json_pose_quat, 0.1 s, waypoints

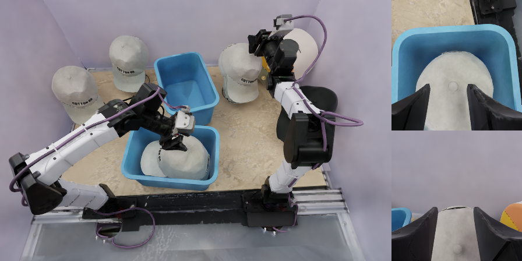R 537 -276 357, 97 20 15, 22 -97 -13, 46. L 154 -1 257, -13 -80 -59, -98 19 -3, 46. Camera -171 -28 893, 50 -1 -87, -4 -100 -1
{"right": {"position": [0.537, -0.276, 0.357], "rotation": [0.128, -0.653, -0.025, -0.746], "gripper": 0.046}, "left": {"position": [0.154, -0.001, 0.257], "rotation": [0.340, 0.561, -0.692, 0.302], "gripper": 0.046}}

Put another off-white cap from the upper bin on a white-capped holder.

{"right": {"rotation": [0.130, -0.650, -0.026, -0.748]}, "left": {"position": [0.148, -0.012, 0.230], "rotation": [0.360, 0.555, -0.696, 0.280]}}
